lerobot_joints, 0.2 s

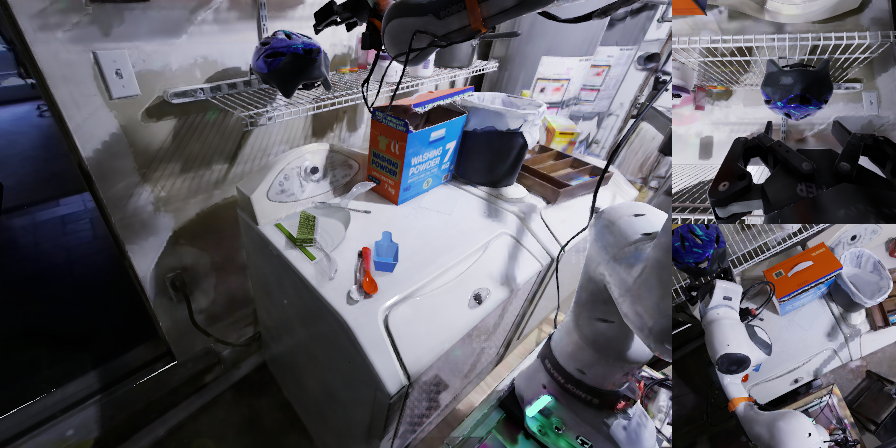R joints 36 -9 -35 -117 -24 173 19, 710 24 490, 90 3 -43, -4 100 -1, 88. Camera -3 529 558, 65 -49 -58, -59 -81 1
{"j1.pos": 36.3, "j2.pos": -9.3, "j3.pos": -34.8, "j4.pos": -117.1, "j5.pos": -23.6, "j6.pos": 173.0, "j7.pos": 18.7, "grip.pos": 100}

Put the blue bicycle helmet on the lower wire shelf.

{"j1.pos": 35.1, "j2.pos": -11.5, "j3.pos": -33.4, "j4.pos": -119.5, "j5.pos": -26.1, "j6.pos": 174.5, "j7.pos": 20.0, "grip.pos": 100}
